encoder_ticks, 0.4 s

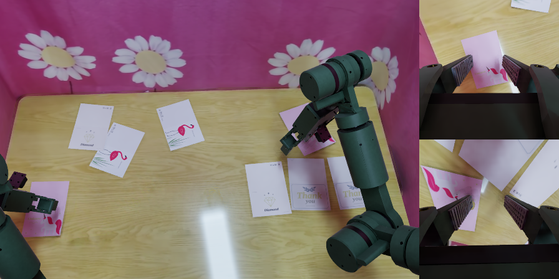R joints -59 116 -107 89 -9 -120 -8, 484 -226 30, 6 12 -99, -52 85 7, 61. L joints -106 -112 95 -133 23 133 29, 381 401 51, 24 -8 -97, -33 -94 0, 59. Camera 54 36 929, 46 -4 -89, -10 -100 0
1374,3368,831,3056,1945,686,1957,61,847,776,3131,540,2310,3564,2378,59

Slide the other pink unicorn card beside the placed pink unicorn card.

1415,3350,935,3037,1981,715,1719,60,847,776,3131,540,2310,3564,2378,60
